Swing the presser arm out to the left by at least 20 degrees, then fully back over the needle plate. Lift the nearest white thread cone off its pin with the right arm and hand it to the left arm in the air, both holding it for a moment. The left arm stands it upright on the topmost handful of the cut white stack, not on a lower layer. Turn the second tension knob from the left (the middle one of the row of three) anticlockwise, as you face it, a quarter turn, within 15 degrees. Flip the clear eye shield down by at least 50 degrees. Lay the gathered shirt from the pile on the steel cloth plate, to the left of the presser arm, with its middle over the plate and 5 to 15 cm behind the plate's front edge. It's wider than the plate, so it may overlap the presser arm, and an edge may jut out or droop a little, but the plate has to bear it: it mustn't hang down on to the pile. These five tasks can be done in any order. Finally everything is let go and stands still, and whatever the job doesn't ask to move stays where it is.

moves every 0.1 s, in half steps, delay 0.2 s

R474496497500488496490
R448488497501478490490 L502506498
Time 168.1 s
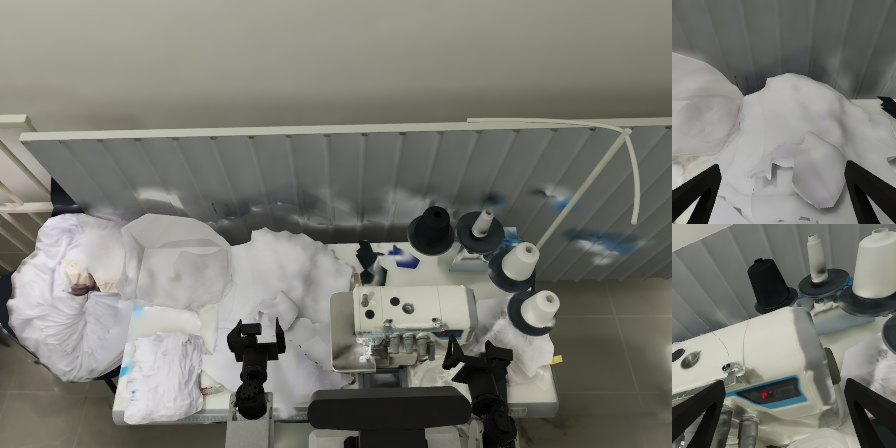C561 R575779326498532595595531491090e551777170 L448797344495534594600502505090e461789185

R432486493499470486480e612500483 L502506498
R430482493499468486486e626504491 L502504500
R442484492499472486493e607504497
R433484491501468486487e594504505
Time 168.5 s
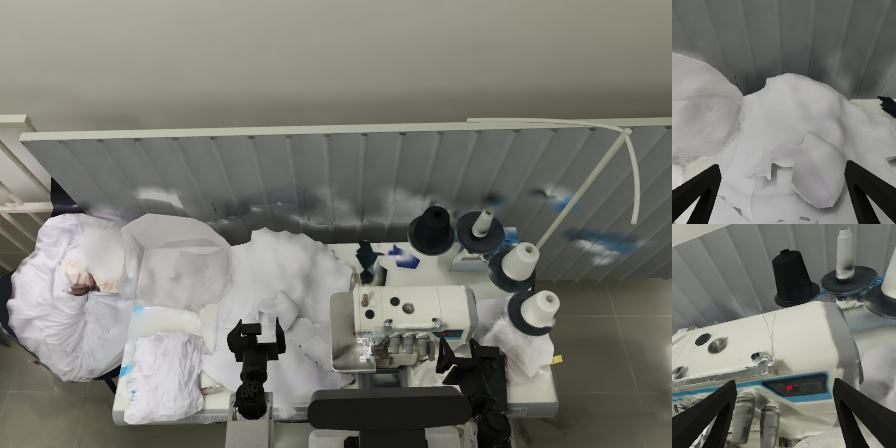C561 R566779326487533594596527504068e560777169 L448797344495534594600502505090e461789185

R430482493501466486487
R450486495501476490493
R450482499503476488488
R436482498501470486487
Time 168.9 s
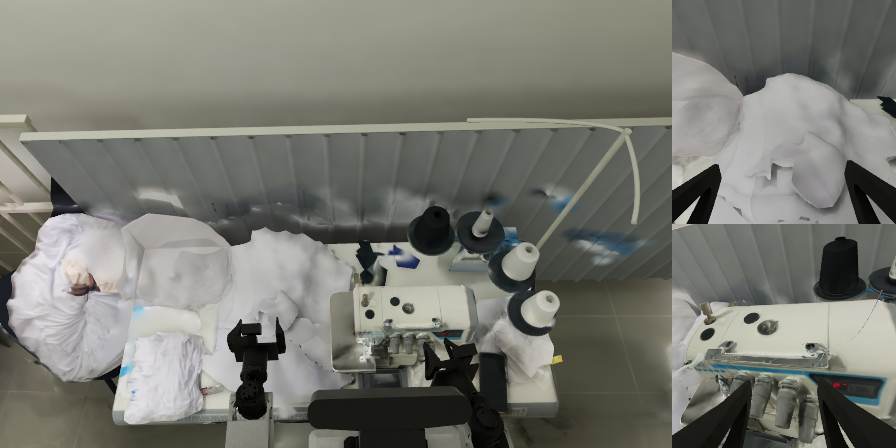C561 R553777324470535589595520524050e577778170 L448797344495534594600502505090e461789185

R446484497501474490493
R453484503503476488490
R440490502504470484490
R425494503502460484485e590522585
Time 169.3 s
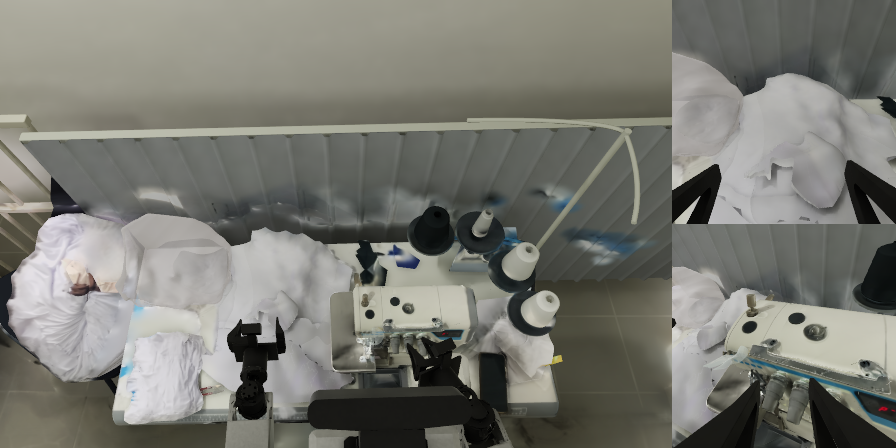C561 R542775324458538582590514540035e588781177 L448797344495534594600502505090e461789185

R439494510504462482492e592522602
R444502512504464482488
R441506510504464484493
R463524512503476488495
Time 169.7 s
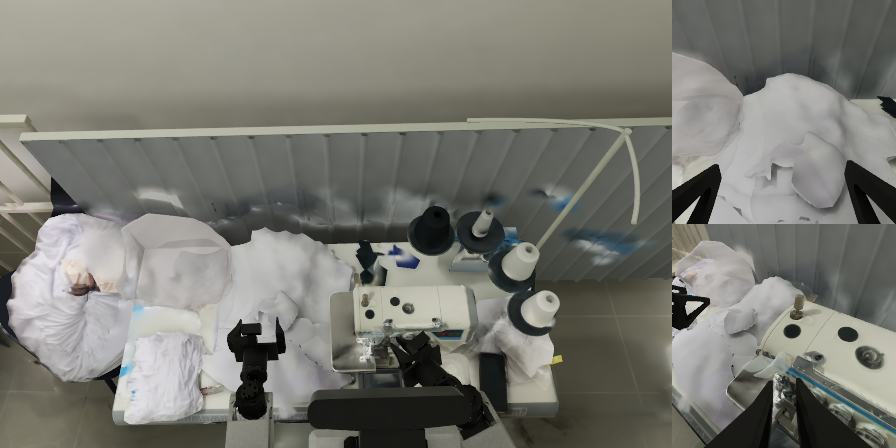C561 R528774324442542570578506562016e600785191 L448797344495534594600502505090e461789185

R487536513503490492500
R499530506
R498528500e518492502
R500500500500500500500
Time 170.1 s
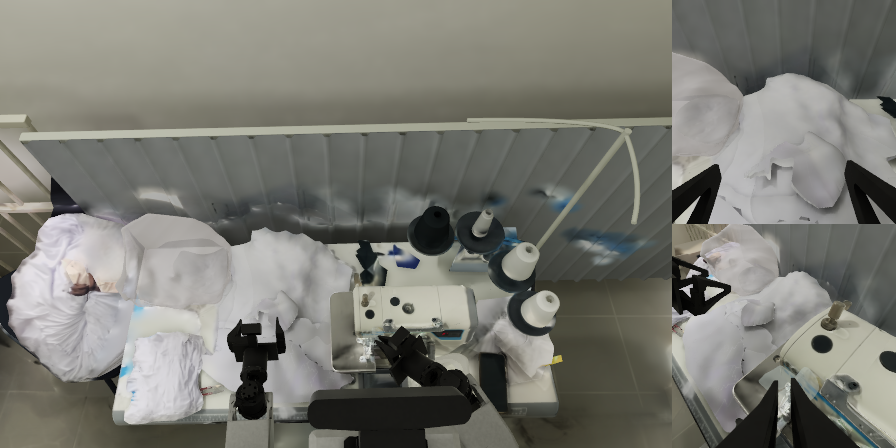C561 R521779326435545561569501573010e608786203 L448797344495534594600502505090e461789185

R500500500
R502496502
R500496502
R500496500
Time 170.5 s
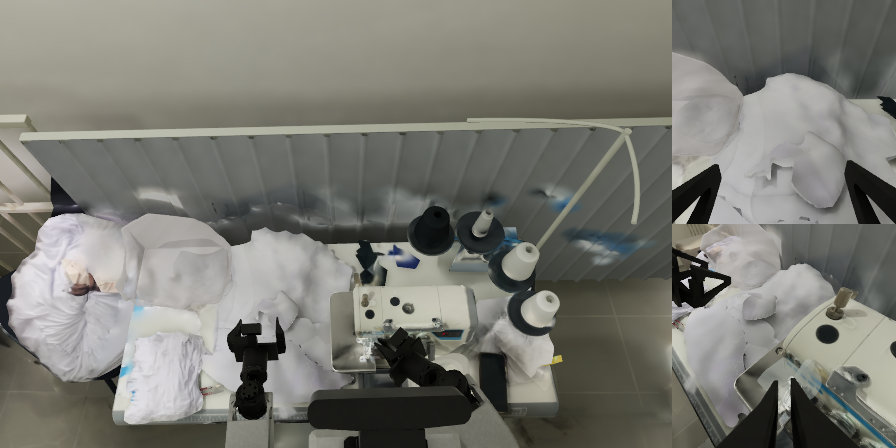C561 R521781325435547560568503573009e610786203 L448797344495534594600502505090e461789185

R500496500e493500493
R498502498504506500500
R499508494506512499500
R499516490502512498500e491494469
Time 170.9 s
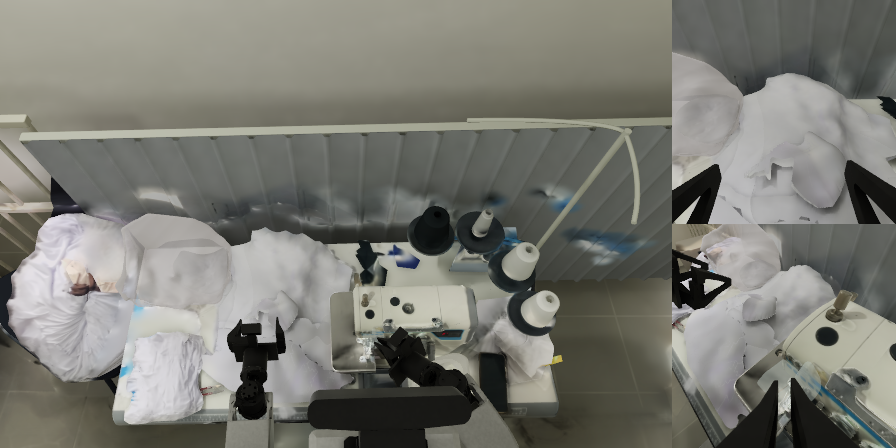C561 R521781326435546561569502572009e609786203 L448797344495534594600502505090e461789185

R493518487500510500500e493494473
R497518494502512500500
R498518496502512500500
R496514496498506500500
